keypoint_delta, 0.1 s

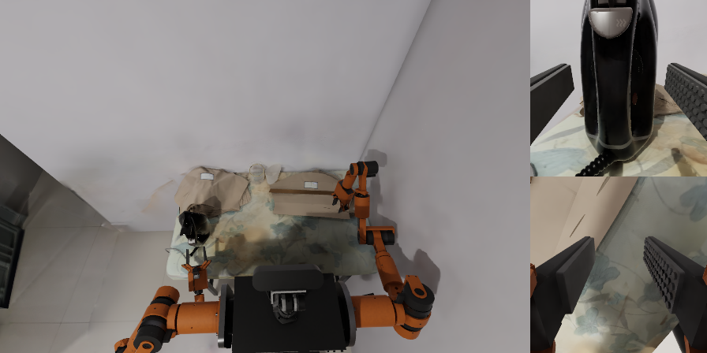R 331 1164 608, 0 100 0, 43 0 -90, 41. L -374 1218 423, -16 -26 95, 99 1 16, 71. Camera 1338, -2 82 57, 100 3 0

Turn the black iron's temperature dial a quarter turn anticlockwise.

R498500500497500504501500496 L502504487505500501496501500
